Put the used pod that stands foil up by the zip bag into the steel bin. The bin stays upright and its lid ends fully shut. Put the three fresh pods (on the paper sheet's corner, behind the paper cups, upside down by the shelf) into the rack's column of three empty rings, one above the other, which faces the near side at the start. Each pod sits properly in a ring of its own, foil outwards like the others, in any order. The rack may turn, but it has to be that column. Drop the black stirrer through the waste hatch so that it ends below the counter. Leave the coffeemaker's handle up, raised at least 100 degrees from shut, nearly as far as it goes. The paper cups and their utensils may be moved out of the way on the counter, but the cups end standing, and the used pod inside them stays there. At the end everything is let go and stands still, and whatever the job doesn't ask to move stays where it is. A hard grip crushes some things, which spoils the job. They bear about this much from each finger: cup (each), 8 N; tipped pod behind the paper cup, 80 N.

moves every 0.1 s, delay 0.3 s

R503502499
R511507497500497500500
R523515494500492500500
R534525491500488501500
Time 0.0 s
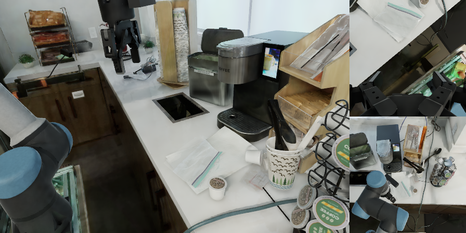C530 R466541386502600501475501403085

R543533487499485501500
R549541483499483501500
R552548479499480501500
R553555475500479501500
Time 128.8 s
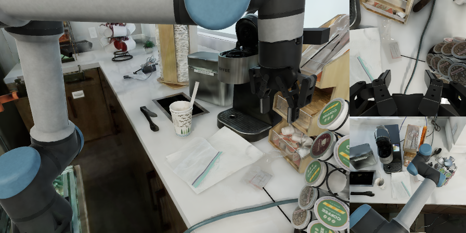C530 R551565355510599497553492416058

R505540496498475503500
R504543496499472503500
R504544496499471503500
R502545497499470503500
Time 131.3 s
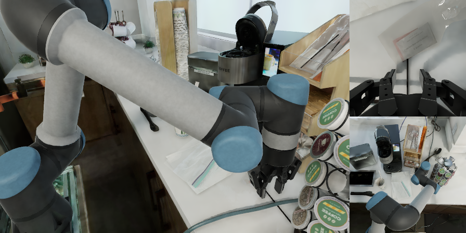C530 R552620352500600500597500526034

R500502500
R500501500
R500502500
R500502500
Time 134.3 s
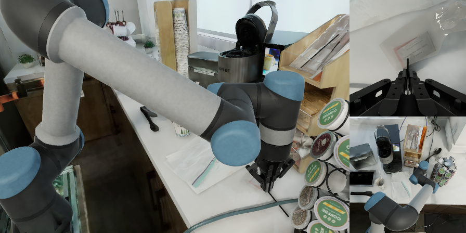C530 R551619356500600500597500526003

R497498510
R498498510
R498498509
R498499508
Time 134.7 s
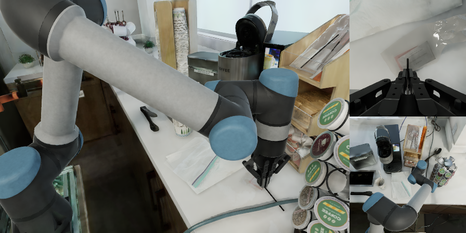C530 R550619359500600500597500526003

R498495509
R497491511
R497488513
R498488511
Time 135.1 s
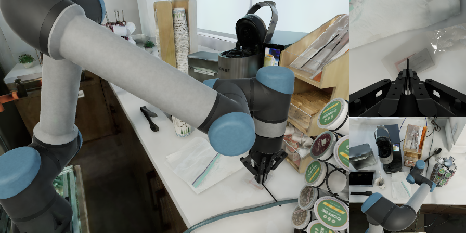C530 R549619362500600500597500526003

R499492507
R500495503
R501498501
R501498501
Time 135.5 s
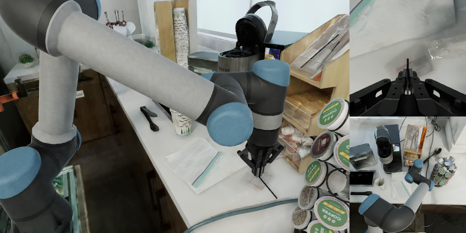C530 R548616366500600500597500526003

R501498501
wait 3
R497493509
R488475534500497500497
R472450568500494500497
R450427597500490500497
R425411613500489500497
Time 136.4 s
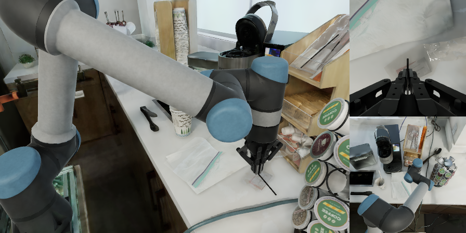C530 R547613369500600500596500526003

R444439575500492500497
R428436573500492500497
R405429573500490500497
R415438564500491500497
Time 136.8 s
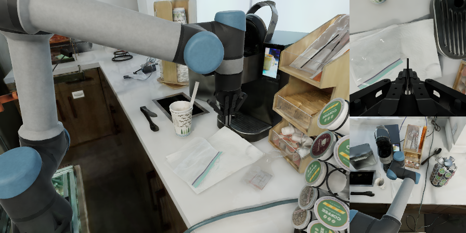C530 R531592397500600500593500536003

R411443549500491500497
R402445539500491500497
R413451533500492500497
R425462518500494500497
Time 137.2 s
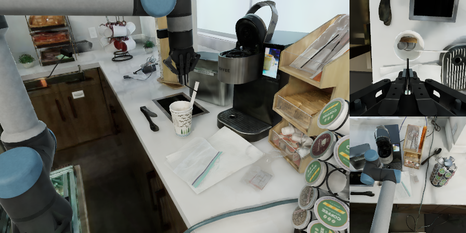C530 R499566424500600500588500547003

R435469510500495500497
R435469508500495500497
R471487502
R493497500
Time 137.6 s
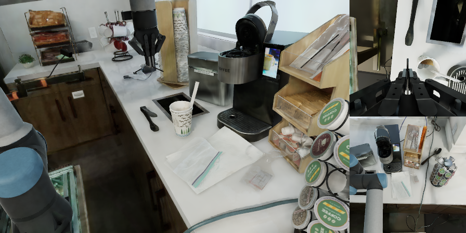C530 R468549434500600500583500555003

hold
hold
hold
R505504505
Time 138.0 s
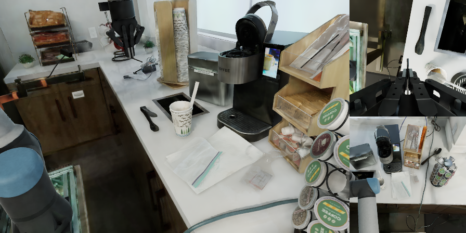C530 R456544435500600500582500558003

R517513519500499500497
R533528539500498500497
R546546559500497500497
R553564573500497500497
R553580582500496500497
R548594586500496500497
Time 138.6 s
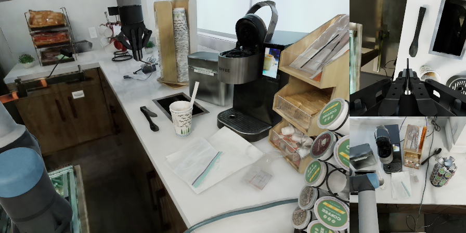C530 R464550444500600500581500559003

R539602583500496500497
R529604575500497500497
R518597562500497500497
R510580547
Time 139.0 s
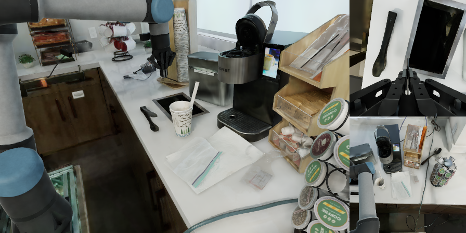C530 R482579474500600500578500563003

R504552529
R502524513
R500507503
hold
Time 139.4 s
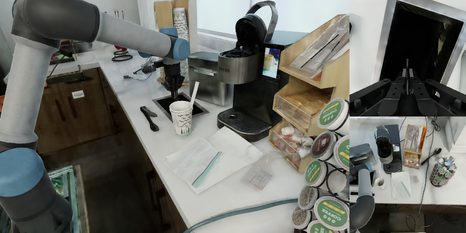C530 R488611495500600500576500565003

hold
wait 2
R500501500500499500540
R500500500500499500540
R500494500500499500540
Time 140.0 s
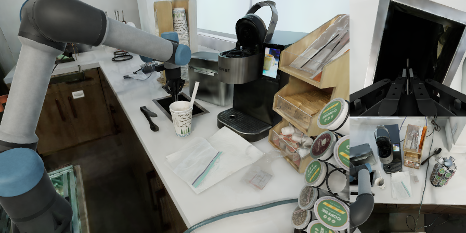C530 R488615497500600500576500565003

R500488500500500500540
R500483500500500500540
R500481500500500500540
R500481500500500500535
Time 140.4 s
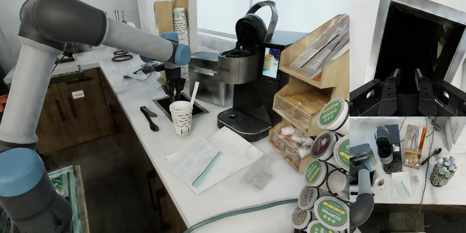C530 R488615497500600500575500566028

R500480500500500500524
R500480500500500500512
R501479500
R501484501
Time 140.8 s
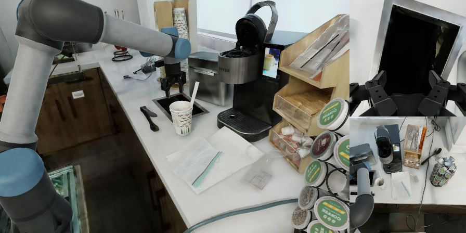C530 R488609497500600499576501566078

R501490501
R500495500
R500496500
R500496500
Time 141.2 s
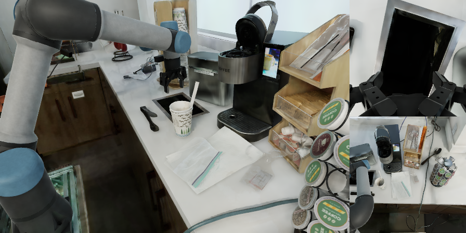C530 R488604497500600499576501566085

R500498500
hold
hold
hold
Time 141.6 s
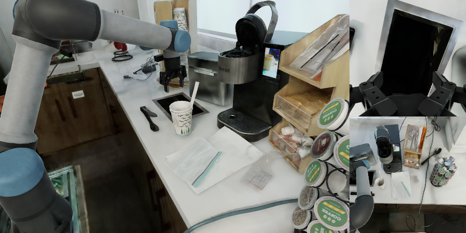C530 R488603497500600499576501566085

hold
hold
hold
hold
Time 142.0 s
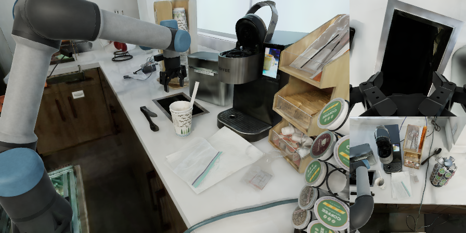C530 R488603497500600500576500566085

hold
hold
hold
hold
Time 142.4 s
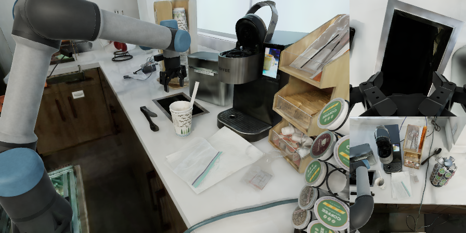C530 R488603497500600500575500566085

hold
hold
hold
hold
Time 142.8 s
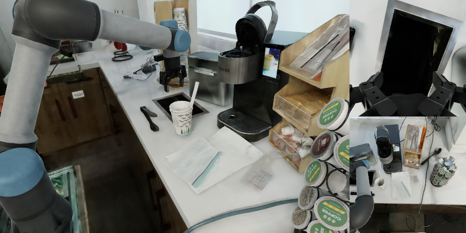C530 R488603497500600500575500566085

done
